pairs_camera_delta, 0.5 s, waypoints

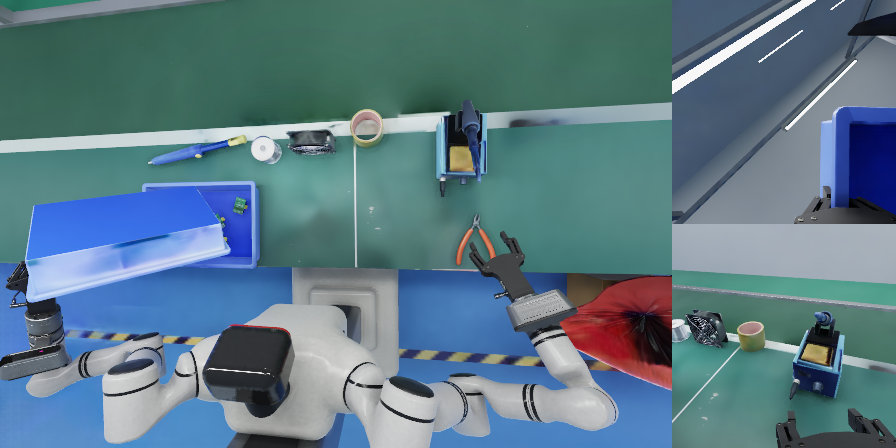R 341 43 709, -20 -76 62, 92 -37 -15, 62. L -574 61 609, 27 -87 -41, 79 -4 61, 5. Camera 933, -16 3 -99

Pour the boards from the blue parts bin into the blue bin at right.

L: position x=+4 y=+19 z=+7 rotation rx=+3.3 ry=+0.5 rz=-0.8 grip=-5
